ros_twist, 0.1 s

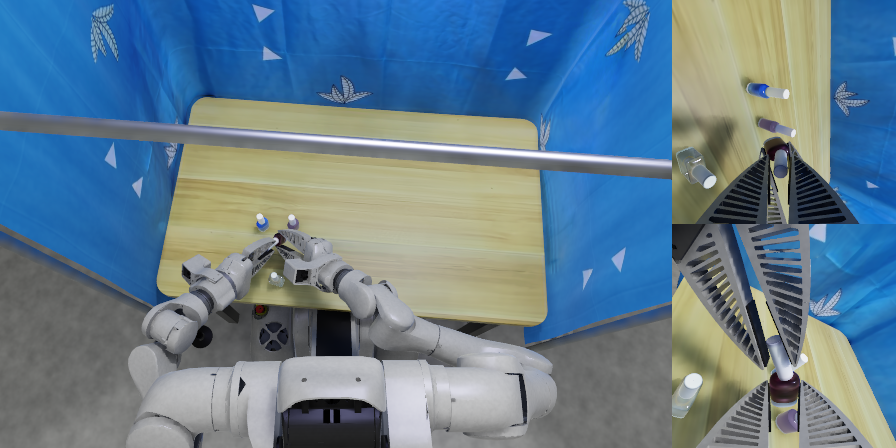R 376 127 101, 56 61 -57, 79 -17 59, 31. L 346 156 137, 65 -45 -61, 59 -20 78, 22. Camera -5 -8 1299, 33 0 -94, 0 -100 0

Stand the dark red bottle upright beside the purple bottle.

right_twist: {linear: {x: -0.005, y: 0.003, z: 0.001}, angular: {x: 0.00, y: 0.00, z: 0.00}}
right_gripper: {position: 0.000}
left_twist: {linear: {x: 0.013, y: -0.004, z: 0.004}, angular: {x: -0.12, y: 0.04, z: 0.06}}
left_gripper: {position: 0.000}
